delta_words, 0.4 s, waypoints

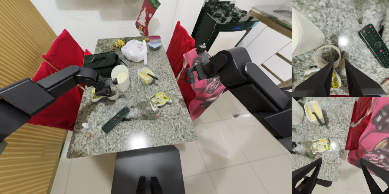R 241 342 322, -13 91 39, 95 -1 33, 99. L -233 502 327, 25 97 4, 16 0 -99, 29. Base. Camera 581, 0 86 52, 100 0 0

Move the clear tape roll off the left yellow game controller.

R right 0 tipaway 0 L right 1 down 29 near 2 tipright 1 open 1 B500500500
